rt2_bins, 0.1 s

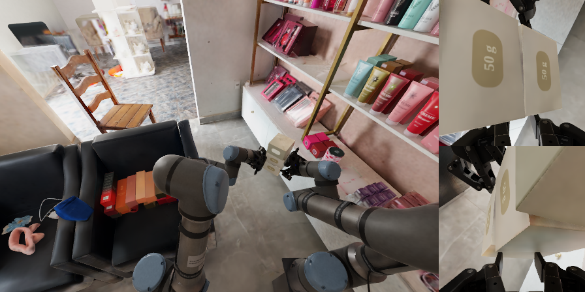R 489 -305 149, 61 25 -75, 71 -59 38, 47. L 558 -211 144, 36 -71 -61, -50 41 -77, 31. Camera -103 35 945, 70 3 -72, 0 -100 -3

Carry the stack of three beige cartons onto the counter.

0 124 108 121 128 128 119 121 127 106 121 127 128 119 164
